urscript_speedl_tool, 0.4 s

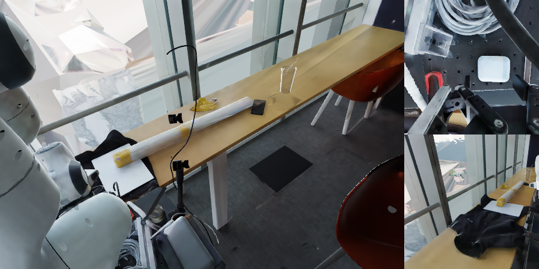R -403 757 413, 13 98 -16, -81 1 -59, 66. Camera 863, -5 66 75, 100 7 0

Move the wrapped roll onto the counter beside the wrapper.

speedl(in_tool([-0.110, -0.048, -0.067, 0.06, -0.18, 0.58]), a=5)
rq_move(52)
